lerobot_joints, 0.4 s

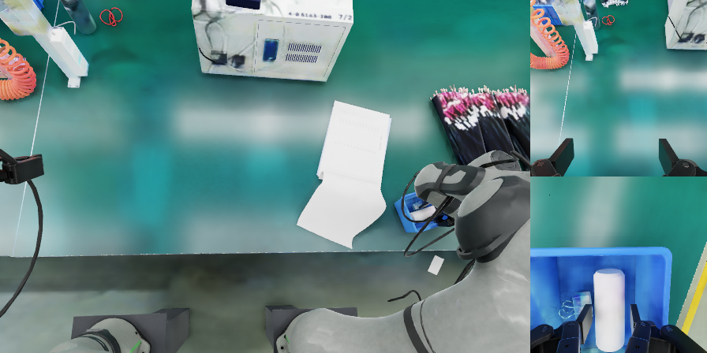R joints -43 35 -4 -124 -10 155 35, 340 -651 47, -15 -3 -99, -95 -28 15, 45. L joints 5 -64 6 -160 2 126 7, 352 307 501, 50 0 -86, 0 -100 0, 88. Camera 163 -54 1047, 28 -9 -96, -2 -100 8
{"right_j1.pos": -43.5, "right_j2.pos": 35.2, "right_j3.pos": -4.3, "right_j4.pos": -124.3, "right_j5.pos": -10.1, "right_j6.pos": 154.8, "right_j7.pos": 35.1, "right_grip.pos": 51, "left_j1.pos": 4.9, "left_j2.pos": -63.6, "left_j3.pos": 5.7, "left_j4.pos": -160.5, "left_j5.pos": 2.0, "left_j6.pos": 126.5, "left_j7.pos": 6.8, "left_grip.pos": 100}

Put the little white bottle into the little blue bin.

{"right_j1.pos": -43.2, "right_j2.pos": 26.5, "right_j3.pos": -3.4, "right_j4.pos": -126.7, "right_j5.pos": -9.8, "right_j6.pos": 148.9, "right_j7.pos": 35.0, "right_grip.pos": 50, "left_j1.pos": 4.9, "left_j2.pos": -63.6, "left_j3.pos": 5.7, "left_j4.pos": -160.5, "left_j5.pos": 2.0, "left_j6.pos": 126.5, "left_j7.pos": 6.8, "left_grip.pos": 100}
